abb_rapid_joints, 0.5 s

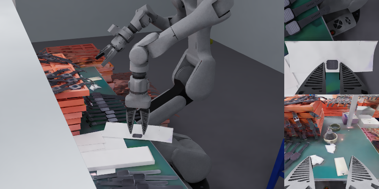R joints -114 -38 25 -152 92 -62 -56, 190 -288 123, 75 -1 -66, -1 -100 0, 119. L joints -31 67 143 -93 -5 -7 -58, 223 400 30, 2 -1 -100, -89 46 -3, 46. Base. Camera 741 1810 813, -33 -86 -38, -93 36 0
T_ROB_R: MoveAbsJ [-114.2,-38.0,24.9,-151.7,91.6,-62.2,-56.1], vmax, fine, tool0;
T_ROB_R: g_MoveTo 118.8;
T_ROB_L: MoveAbsJ [-30.5,67.2,143.0,-93.1,-4.9,-7.1,-58.1], vmax, fine, tool0;
T_ROB_L: g_MoveTo 45.6;
Set_base [0.0,0.0,0.0];

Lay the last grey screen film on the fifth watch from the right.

T_ROB_L: MoveAbsJ [-30.1,67.2,143.0,-92.2,-4.8,-8.2,-57.5], vmax, fine, tool0;
T_ROB_L: g_MoveTo 46.0;
Set_base [-0.2,0.2,0.0];
